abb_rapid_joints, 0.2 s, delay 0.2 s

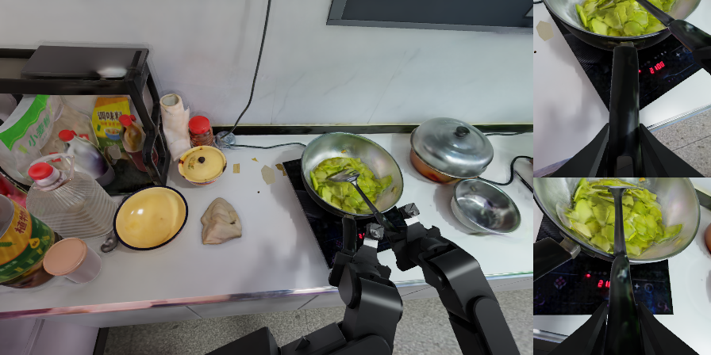R joints -21 28 12 -99 -18 4 71, 513 -280 187, 69 -1 -72, 25 -93 26, 29. L joints 41 9 -67 83 16 50 -75, 460 -153 189, 61 -23 -76, -35 -94 0, 27. Camera 312 88 736, 56 -11 -82, -8 -99 8
T_ROB_R: MoveAbsJ [-20.6,27.6,12.1,-99.4,-18.4,4.4,70.6], vmax, fine, tool0;
T_ROB_R: g_MoveTo 29.4;
T_ROB_L: MoveAbsJ [41.2,9.1,-67.1,83.5,15.7,50.1,-75.1], vmax, fine, tool0;
T_ROB_L: g_MoveTo 27.2;

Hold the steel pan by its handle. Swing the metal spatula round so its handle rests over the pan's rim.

T_ROB_R: MoveAbsJ [-20.7,29.1,12.0,-98.6,-20.2,6.4,69.1], vmax, fine, tool0;
T_ROB_R: g_MoveTo 8.4;
T_ROB_L: MoveAbsJ [41.3,9.1,-67.3,83.5,15.9,50.3,-75.0], vmax, fine, tool0;
T_ROB_L: g_MoveTo 7.1;
